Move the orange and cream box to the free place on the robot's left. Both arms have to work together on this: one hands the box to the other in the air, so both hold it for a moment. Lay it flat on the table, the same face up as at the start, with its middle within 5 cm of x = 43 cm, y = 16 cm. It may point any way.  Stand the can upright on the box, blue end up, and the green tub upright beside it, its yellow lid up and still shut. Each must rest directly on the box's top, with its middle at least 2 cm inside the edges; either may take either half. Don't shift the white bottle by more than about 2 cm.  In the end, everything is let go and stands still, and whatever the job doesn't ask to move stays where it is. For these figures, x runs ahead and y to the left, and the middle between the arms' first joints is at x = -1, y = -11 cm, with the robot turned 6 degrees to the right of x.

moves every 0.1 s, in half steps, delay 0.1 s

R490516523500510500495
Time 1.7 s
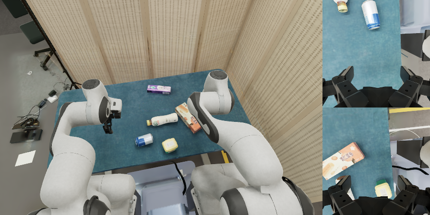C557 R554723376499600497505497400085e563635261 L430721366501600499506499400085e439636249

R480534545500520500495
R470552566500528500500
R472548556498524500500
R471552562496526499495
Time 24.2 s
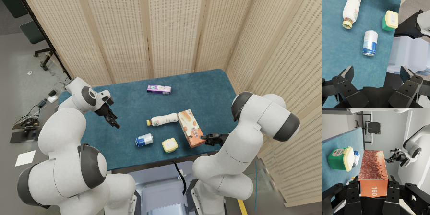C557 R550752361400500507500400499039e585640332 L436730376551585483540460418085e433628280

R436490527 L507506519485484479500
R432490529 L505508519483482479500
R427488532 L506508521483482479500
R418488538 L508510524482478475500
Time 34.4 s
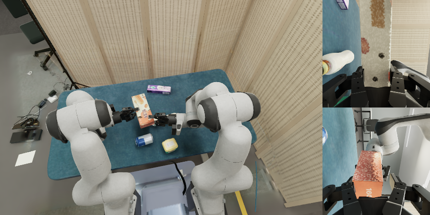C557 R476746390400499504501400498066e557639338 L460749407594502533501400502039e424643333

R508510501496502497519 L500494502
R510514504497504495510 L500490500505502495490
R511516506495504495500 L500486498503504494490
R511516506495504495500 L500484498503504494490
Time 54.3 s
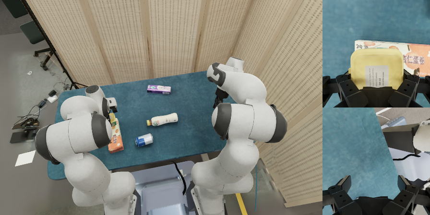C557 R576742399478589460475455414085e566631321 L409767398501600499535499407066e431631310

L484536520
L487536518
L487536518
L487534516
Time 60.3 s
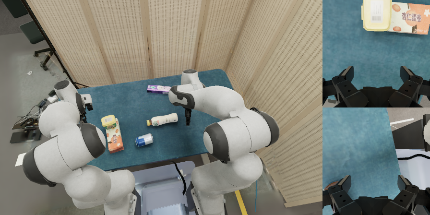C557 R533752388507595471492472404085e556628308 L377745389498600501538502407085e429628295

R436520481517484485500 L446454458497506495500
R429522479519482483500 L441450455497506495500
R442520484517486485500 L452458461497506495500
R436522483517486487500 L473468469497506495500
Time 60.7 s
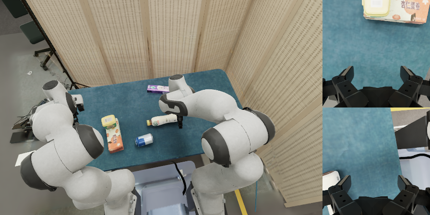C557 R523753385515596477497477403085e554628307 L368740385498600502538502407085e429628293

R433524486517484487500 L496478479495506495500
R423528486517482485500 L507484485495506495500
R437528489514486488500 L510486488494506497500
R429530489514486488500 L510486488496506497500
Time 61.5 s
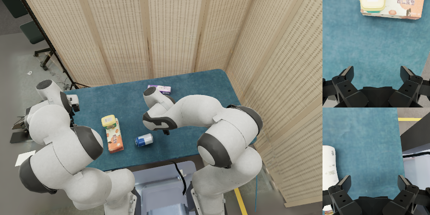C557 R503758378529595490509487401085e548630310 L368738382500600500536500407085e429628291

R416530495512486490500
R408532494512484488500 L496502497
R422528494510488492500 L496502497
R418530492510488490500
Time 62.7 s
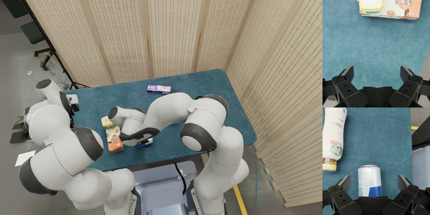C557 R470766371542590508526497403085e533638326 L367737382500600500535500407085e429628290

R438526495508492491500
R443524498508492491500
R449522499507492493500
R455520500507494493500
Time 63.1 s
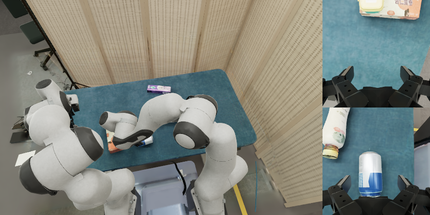C557 R462768369544589511529497404085e527642329 L367737382500600500535500407085e429628290

R461518501507494493500
R467516502507494493500
R469516503507496495500
R471516503507496495500
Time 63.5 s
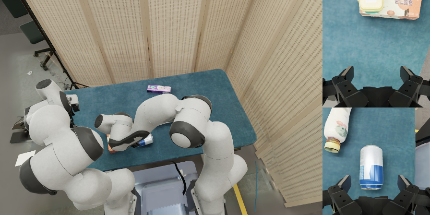C557 R458769368546588513531498405085e524645331 L368737382500600499535500407085e429628291

R471516503507496495500
R477514504507496495500
R481514505507496497500
R487512506507496497500
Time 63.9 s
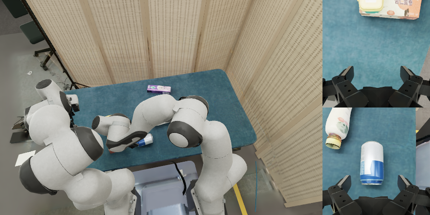C557 R456770367546588513532498405085e522646332 L368737382500600499535500407085e429628291

R491510506507496497500
R493510507507498497500
R493510507507498497500
R493508505
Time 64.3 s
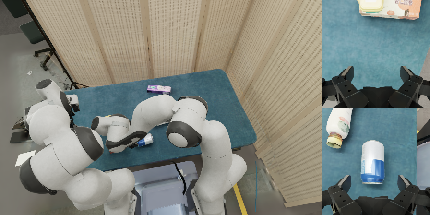C557 R456770368547587515532499405085e521647332 L368737382500600499535500407085e429628291

R493508503
R496504501
hold
hold
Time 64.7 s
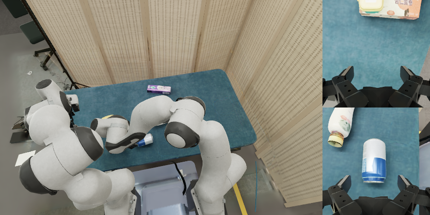C557 R455772368548586517533500406085e520648332 L368737382500600499535500407085e429628291

R502496502
hold
hold
hold
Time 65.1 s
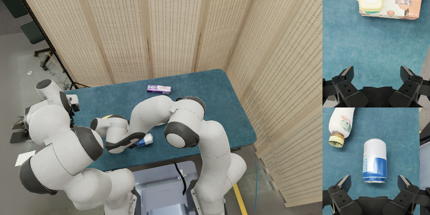C557 R455771369548586517533500405085e520648332 L368737382500600499535500407085e429628291

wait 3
R512512502
R519526505
R529542509
R532556512
R531564509
R525562506
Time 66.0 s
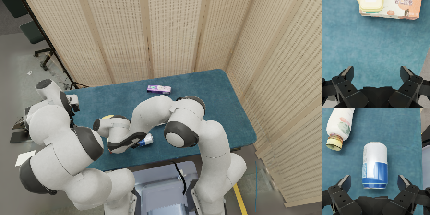C557 R459776370549585517533500406085e520649333 L368737382500600499535500407085e429628291

R521556506
R512540502499502506500
R508532501499502506500
R506528501499502506500
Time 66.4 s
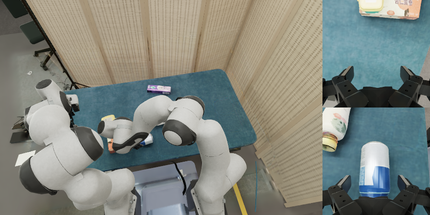C557 R462782371550585516532499405085e519651335 L368737382500600499536500407085e429628291

R506528501499500506500
R508532501499500506500
R510532502499500506500
R510534502501500506500
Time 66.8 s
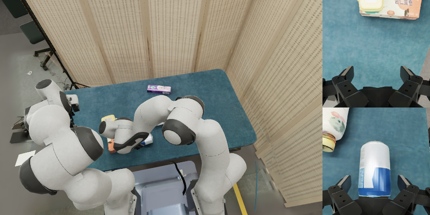C557 R463784372550585516532499405085e519651336 L368737382500600499536500407085e429628291

R508530501501500506500
R504524499499500506500
R500518498499500506500
R498514498499500508460
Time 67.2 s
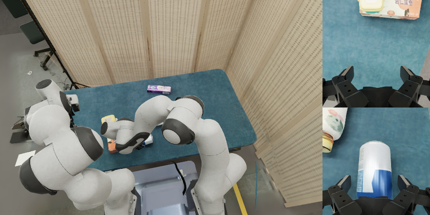C557 R464786372550585517532499405085e519652336 L367737382500600500536500407085e429628291

R498512498499500508460
R498512498499500506460
R502510498499500504460
R502506498499500504460
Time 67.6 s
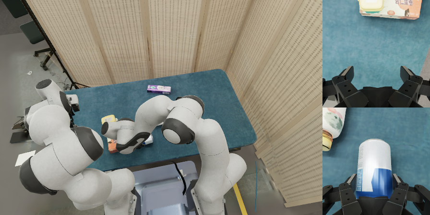C557 R464787372549586516532500405062e519652337 L367737382500600500536500407085e429628291

R502506498499500504460
R502506498500500502460
R502506498
R502506498
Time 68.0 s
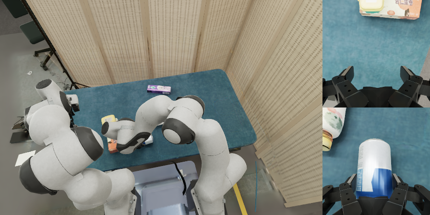C557 R464787372548586516532500405062e520651336 L367737382500600500536500407085e429628291

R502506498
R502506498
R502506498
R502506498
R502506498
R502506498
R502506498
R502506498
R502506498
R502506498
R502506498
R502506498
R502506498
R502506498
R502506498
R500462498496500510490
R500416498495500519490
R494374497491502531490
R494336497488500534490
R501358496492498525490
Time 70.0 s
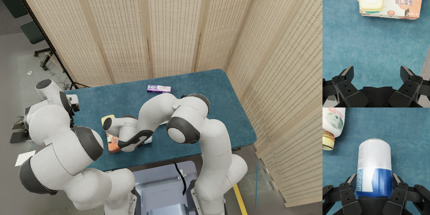C557 R461778373537592511530500404061e526646333 L367737382500600500536500407085e429628291

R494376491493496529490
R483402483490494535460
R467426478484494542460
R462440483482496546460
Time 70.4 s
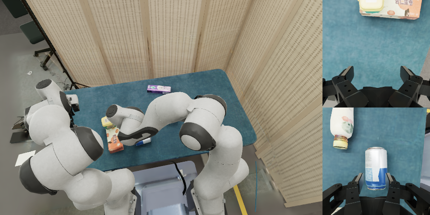C557 R458764373522597509529502404038e534638325 L367737382500600500536500407085e429628291

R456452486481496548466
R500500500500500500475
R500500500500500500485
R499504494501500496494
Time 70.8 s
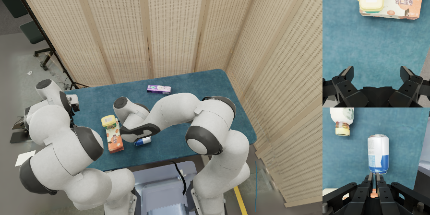C557 R455760374507600505528503404001e539635321 L367737382500600500536500407085e429628291

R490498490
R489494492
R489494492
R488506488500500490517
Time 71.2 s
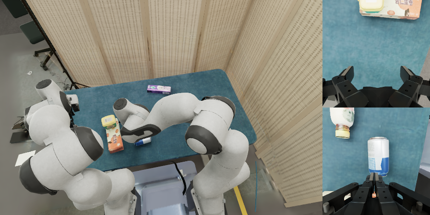C557 R455760374507600505528503404001e538635322 L367737382500600500536500407085e429628291

R484520485502498480517
R482530485506498468533
R480538486507496463524
R479542492507498461533
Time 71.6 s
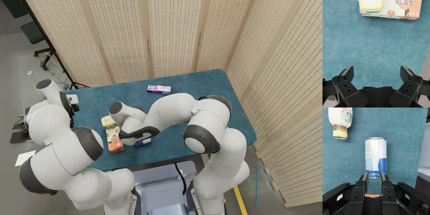C557 R455763371517598508530503405031e534637324 L367737382500600500536500407085e429628291

R480544498507498461524
R481544503507500461533
R481544505507500461524
R487548506509500463527
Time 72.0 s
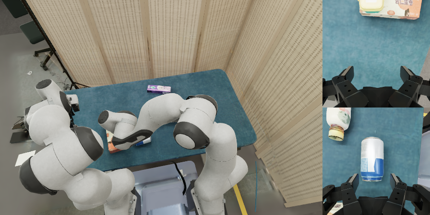C557 R453770369534593512532500405067e526644330 L367737382500600500536500407085e429628291

R492552509508500467518
R504554513506500477509
R515554519503500484500
R522548522502500488500
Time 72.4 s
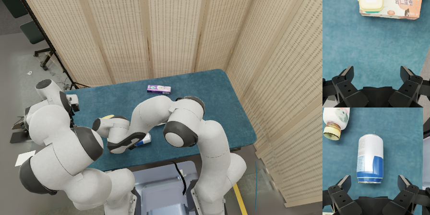C557 R454779368544589514532499405085e519650334 L367737382500600500536500407085e429628291

R522540524501500492500
R515532519
R506522513
R504518511
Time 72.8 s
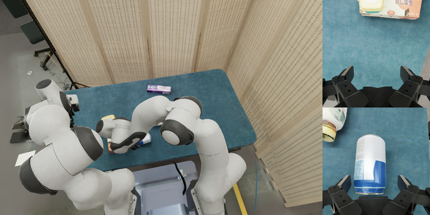C557 R457784370547587514532498405085e517653336 L367737382500600500536500407085e429628291

R504516511
R506516511
R508518510
R510518510
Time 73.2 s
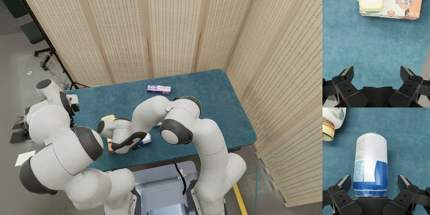C557 R458786371547587514532498405085e517654337 L367737382500600500536500407085e429628291

R511518508
R509514508
R505508507
R503504507
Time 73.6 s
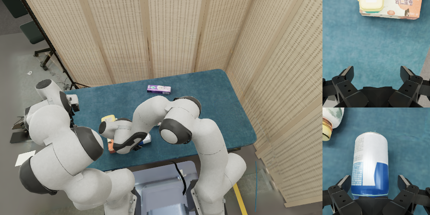C557 R459789371547587514532498405085e516655338 L367737382500600500536500407085e429628291

R501502508504500499460
R501500508504500499460
R501500506502500498460
R501500504502500498460
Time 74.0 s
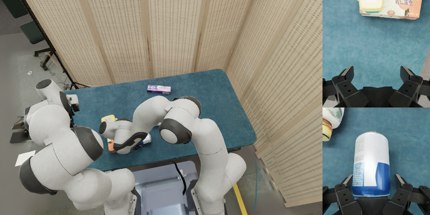C557 R459789372547587514532499405062e516655338 L367737382500600500536500407085e429628291

R502500502502500498460
R502502502502500498460
R502500502500500498460
hold
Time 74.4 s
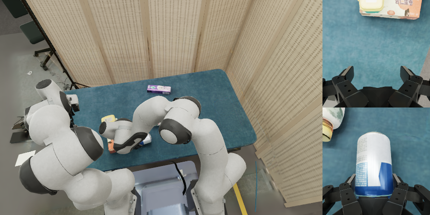C557 R459789372547587515532499405061e516655338 L367737382500600500536500407085e429628291

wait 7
R502480502
R502460502
R500418502496500510490
R498376500493500519490
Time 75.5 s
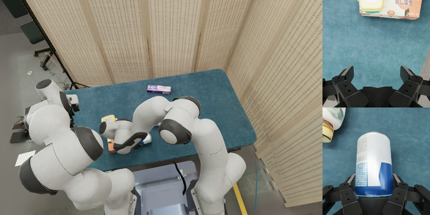C557 R459788372547587515531499405061e518653337 L367737382500600500536500407085e429628291

R492346497488498532490
R493332493486498542490
R488352488485496548490
R487380483485496550490
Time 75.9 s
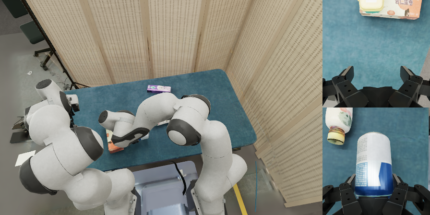C557 R454770374532595508529499404061e526645332 L367737382500600500536500407085e429628291

R477414480485496550490
R471436479485496550490
R463452479487496552490
R457458480487496552490
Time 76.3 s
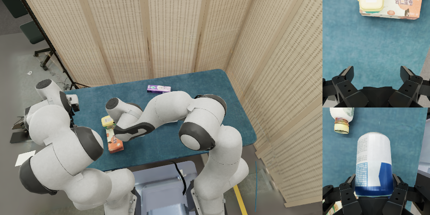C557 R448760373507600500529498404061e534638326 L367737382500600500536500407085e429628291

R454460484489496553490
R452460485489496551490
R451462487489498551490
R449462489491498551490
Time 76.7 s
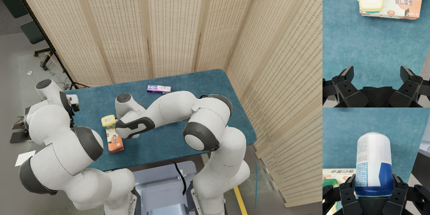C557 R441758372484598492529497404061e537636325 L367737382500600500536500407085e429628291

R449464491491498551490
R446464493491498551490
R444468494491498553490
R441470498491500553490
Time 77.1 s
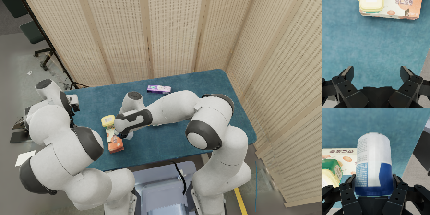C557 R432754370458589484529496404061e540637327 L367737382500600500536500407085e429628291

R439474499491500553490
R437474499491500553490
R433474500490500555490
R426470503488500557490
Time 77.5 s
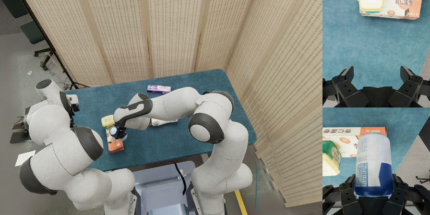C557 R425752369438575478530497405061e543640335 L367737382500600500536500407085e429628291

R424476507488502557490
R421484510486502558490
R437486511490504545490
R451496512494504533490
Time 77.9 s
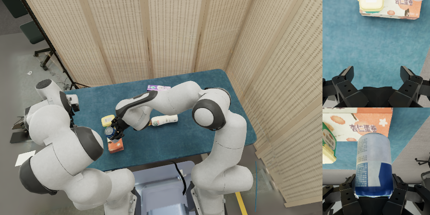C557 R418753368424560474530497405061e546648348 L367737382500600500536500407085e429628291

R465500512498504524490
R472498509501502518490
R477488506502502514490
R481484505502502513490
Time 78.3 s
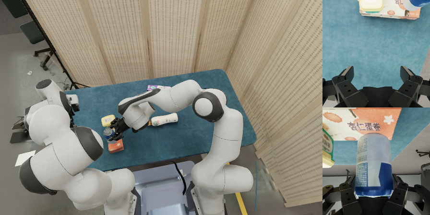C557 R414758369419552472530496405061e548658358 L367737382500600500536500407085e429628291

R483484505502504511490
R485484505505504509490
R485486505505502507490
R485488503505502507490
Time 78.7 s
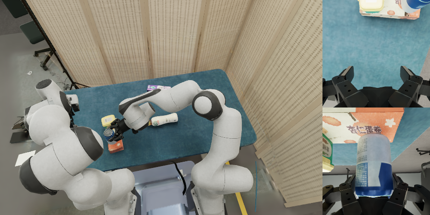C557 R414761369418551472530496405061e548662361 L367737382500600500536500407085e429628291

R485486503505502507490
R485482503505502507490
R485478503505502507490
R485474505505502507490
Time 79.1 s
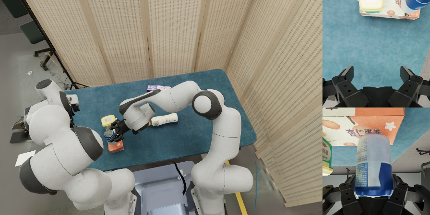C557 R414762369418550472530496405061e549663363 L367737382500600500536500407085e429628291

R485472505505502507490
R487472506505502505490
R487474504505502505490
R492482501
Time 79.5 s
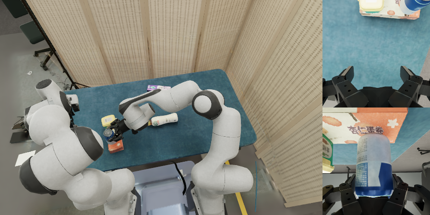C557 R412760369417550474529498404061e548663363 L367737382500600500536500407085e429628291

R498490500
R504498501
R506500501
R506502501
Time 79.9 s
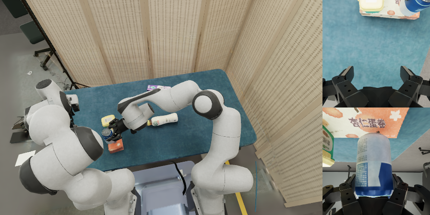C557 R411759369417549475529500404061e548663363 L367737382500600500536500407085e429628291

R504502499
R503502496
R503500494
R501500494
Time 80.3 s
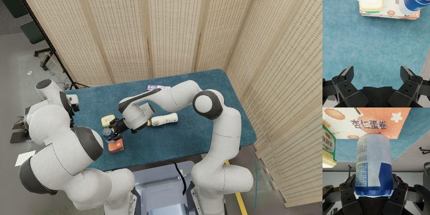C557 R412759370417549475529499404061e549663363 L367737382500600500536500407085e429628291

R503500496
hold
hold
hold
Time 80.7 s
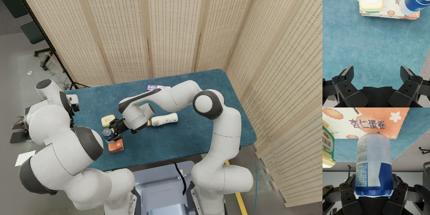C557 R412759370417549474529499404061e549664363 L367737382500600500536500407085e429628291

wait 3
R502504498
R504510499
R506516499
R508522501
R508526503
R508528503
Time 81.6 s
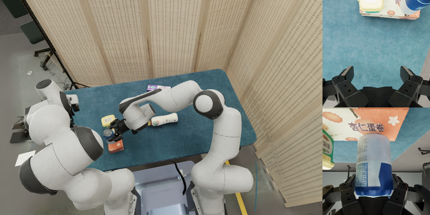C557 R413760369417549474530500405061e550664364 L367737382500600500536500407085e429628291

R505524505498502500524
R503520505498502500524
R501516506500502498524
R499514504500502498517
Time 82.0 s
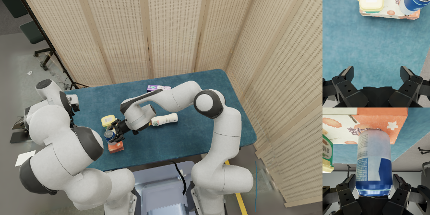C557 R414762369417548474530499405073e550666365 L367737382500600500536500407085e429628291

R499514504500502498507
R499514504
R499514504
R499514504
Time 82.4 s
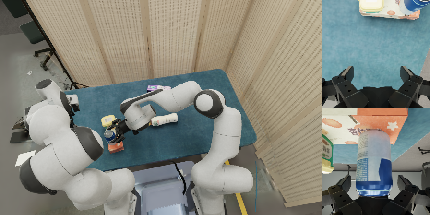C557 R414762369416548474529499404085e551666365 L367737382500600500536500407085e429628291

R497512504
R497508504
R495506503
R495504503
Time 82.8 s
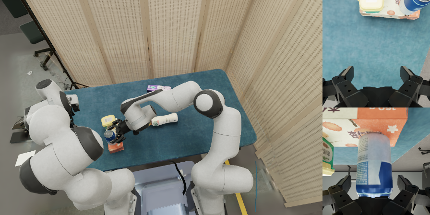C557 R414763369417549474529499404085e550667365 L367737382500600500536500407085e429628291

R496502501
hold
R521486506
R546472514
